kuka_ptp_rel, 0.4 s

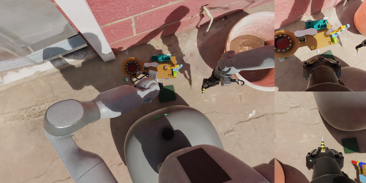R joints 33 56 -142 88 -18 22 -2, 254 -320 96, -28 17 -94, 26 96 10, 16. L joints -16 -68 93 -94 -128 21 -32, 368 -41 158, 7 -28 -96, -52 -83 20, 0. Camera 312 99 1142, 5 -2 -100, -32 -95 0

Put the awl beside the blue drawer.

R: PTP_REL {A1 2.54, A2 -0.20, A3 1.72, A4 3.04, A5 -9.71, A6 -1.86, A7 3.56}
R: GRIP(0.0)
L: PTP_REL {A1 -0.66, A2 0.94, A3 1.08, A4 -0.26, A5 0.35, A6 -0.41, A7 1.87}
